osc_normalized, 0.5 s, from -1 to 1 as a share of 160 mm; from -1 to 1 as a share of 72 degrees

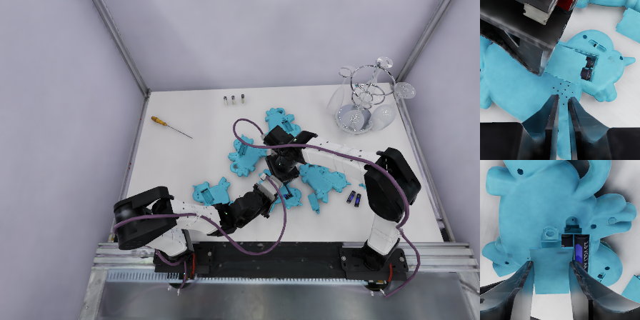R 240 -19 68, 13 22 -97, 41 -90 -15, 28. L 188 2 71, 66 -65 -38, -69 -72 3, 8. Camera -152 50 934, 48 8 -87, 4 -100 -6

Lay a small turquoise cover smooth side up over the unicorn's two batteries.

[0.004, 0.012, -0.003, 0.001, 0.001, 0.003, 1.00, 0.002, 0.000, -0.001, 0.003, 0.000, 0.000, 0.80]
